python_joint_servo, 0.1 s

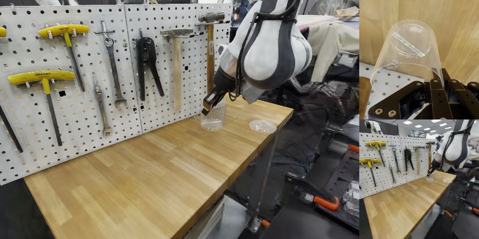R joints 1 27 7 -151 4 207 -11, 507 71 95, 46 7 -89, -21 98 -3, 7. Camera 116 529 395, 66 -57 -49, -66 -75 -3
arm.servo_j([0.023, 0.480, 0.124, -2.643, 0.075, 3.604, -0.200])
arm.gripper.move(0.007)

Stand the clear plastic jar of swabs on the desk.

arm.servo_j([0.065, 0.324, 0.152, -2.705, 0.087, 3.500, -0.194])
arm.gripper.move(0.000)
